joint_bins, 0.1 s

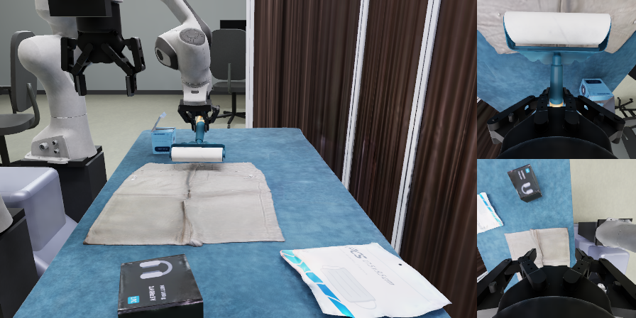R joints -1 -41 -1 -154 -1 112 46, 327 -262 311, 0 -1 -100, -100 3 0, 85. L joints -22 5 12 -144 39 135 1, 432 250 113, -2 47 -88, -100 -4 0, 28. Camera 596 -967 430, -3 94 -33, 100 3 0

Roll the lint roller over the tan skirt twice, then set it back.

128 128 128 128 128 128 128 255 128 132 128 128 130 131 126 1
